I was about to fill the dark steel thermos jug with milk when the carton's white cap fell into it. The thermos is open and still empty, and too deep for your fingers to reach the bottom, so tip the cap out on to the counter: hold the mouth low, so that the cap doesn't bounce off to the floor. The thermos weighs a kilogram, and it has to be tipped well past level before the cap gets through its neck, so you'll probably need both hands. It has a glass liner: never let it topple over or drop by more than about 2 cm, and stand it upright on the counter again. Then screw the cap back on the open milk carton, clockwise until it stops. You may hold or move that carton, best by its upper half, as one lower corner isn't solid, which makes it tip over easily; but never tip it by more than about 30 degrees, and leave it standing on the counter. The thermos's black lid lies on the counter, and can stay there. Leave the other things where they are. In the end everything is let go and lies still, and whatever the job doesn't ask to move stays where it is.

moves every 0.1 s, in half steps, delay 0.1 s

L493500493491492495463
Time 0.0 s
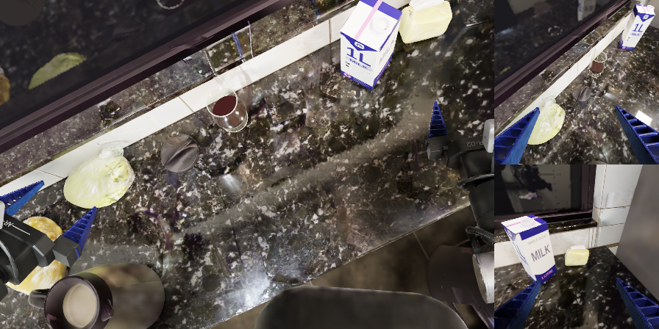C574 R556701319489525596599499512104e574695188 L398675279536556574591498458104e392633165

L486500486483484490463
L473500474470472484476
L466500465458464478494
L459500458453458476500
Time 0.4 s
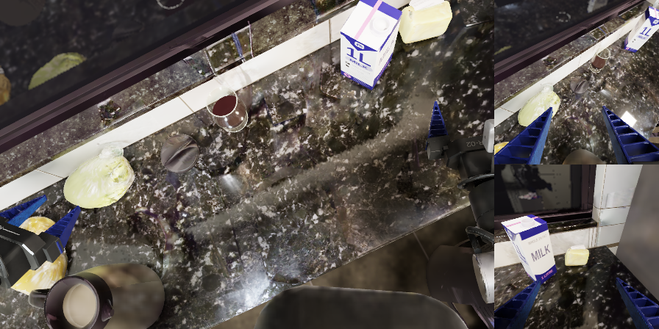C574 R556701319489525596599499512104e574695188 L395675276531565570595482475068e392626166

L455498456451454473500
L456500454451452475500
L458502454451450475500
L462506451452448480500
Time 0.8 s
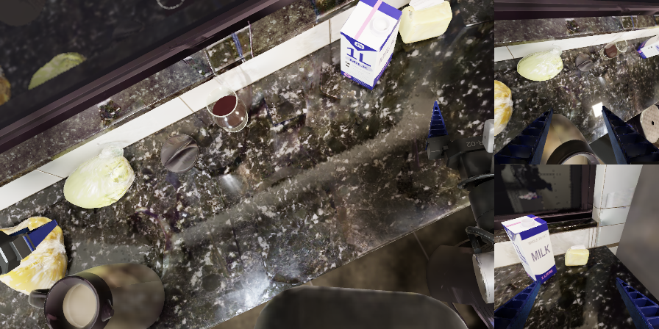C574 R556701319489525596599499512104e574695188 L386675265524583550588460524068e392608172

L462508449454444484500
L469510445455442488500
L471512444455442490500
L475516442457442492500
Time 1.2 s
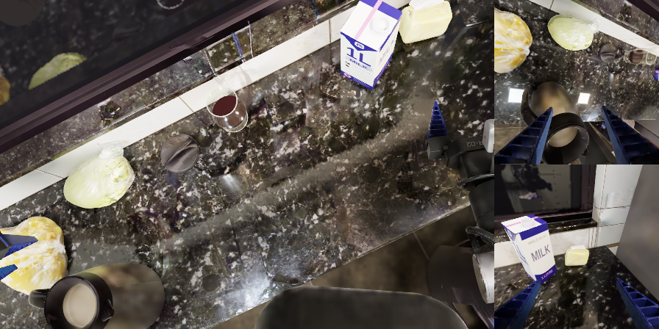C574 R556701319489525596599499512104e574695188 L380677255518593532567465566068e394597178

L477518443458440496500
L481516443458442498500
L483514447460448499500
L485512462472460498500e485504518
